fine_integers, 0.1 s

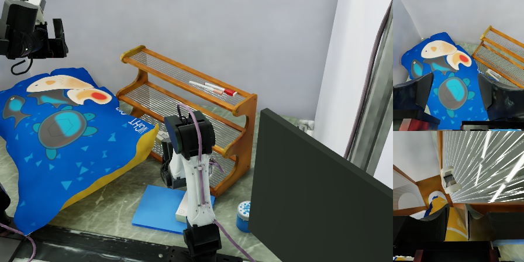R 376 -112 51, 89 14 -43, -43 -3 -90, 30. L 296 199 456, 95 10 -30, 13 -99 5, 87. Camera -710 -437 1030, 77 17 -61, 21 -98 0
37593,-11180,5087,-15896,14143,-8514,3019,29556,19911,45636,-25040,-2071,-18331,8747

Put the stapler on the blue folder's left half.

38015,-11140,6195,-15435,14062,-8572,3041,29557,19936,45656,-25032,-2082,-18337,8760
